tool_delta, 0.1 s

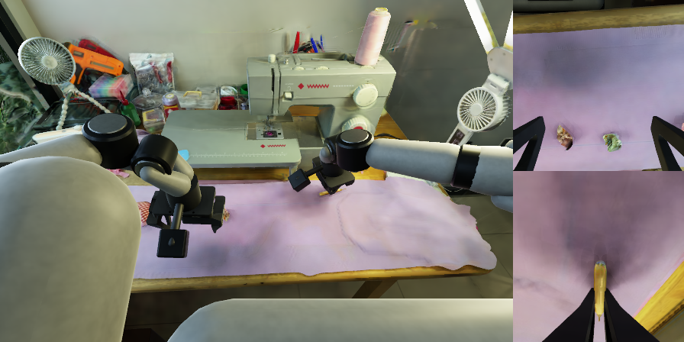R 204 525 439, 20 98 6, -27 0 96, 7. L -130 451 278, -3 100 -1, -100 -3 1, 89. Base. Camera 545, 0 72 70, 100 0 0

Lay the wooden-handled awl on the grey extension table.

R502500496500500499493 B500500500
